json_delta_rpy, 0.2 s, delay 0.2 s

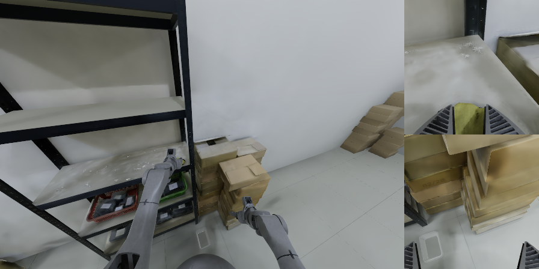R 435 -225 -219, 48 0 -88, -1 -100 0, 119. L 684 203 32, 83 1 -56, 1 -100 0, 34. Base. Camera 58 25 636, 85 0 -53, 0 -100 0

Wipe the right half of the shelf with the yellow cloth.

{"left": {"position": {"x": -3.4, "y": 10.6, "z": 0.1}, "grip": 0.30}}
